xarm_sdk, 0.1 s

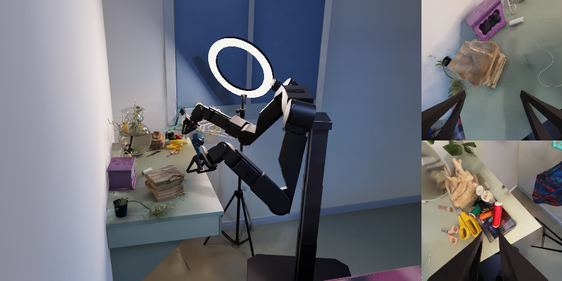R 704 -385 63, 58 13 -80, -29 -88 -36, 28. L 555 238 103, 78 2 -62, -31 -86 -41, 99. Base. Camera 324 1762 807, 10 -93 -34, -99 -10 0
right.set_servo_cartesian([703.9, -384.9, 63.1, -155.7, -28.6, -30.5])
right.set_gripper_position(240)
left.set_servo_cartesian([554.7, 238.1, 103.5, -146.8, -41.8, -43.3])
left.set_gripper_position(844)
base.move(0.0, 0.0, 0.0)

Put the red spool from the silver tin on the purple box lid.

right.set_servo_cartesian([705.4, -391.1, 54.4, -156.9, -26.9, -30.2])
right.set_gripper_position(243)
